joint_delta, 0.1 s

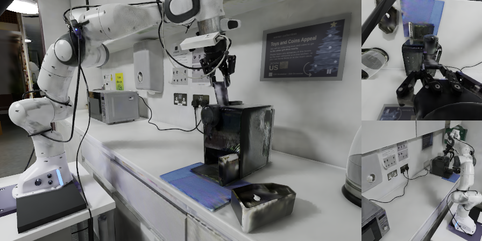R joints -59 32 7 -53 12 93 -57, 474 -564 320, 30 3 -95, -5 100 1, 51. Camera -94 -1029 327, 63 76 -19, 77 -64 0

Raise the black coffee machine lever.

R510513496524492498526460
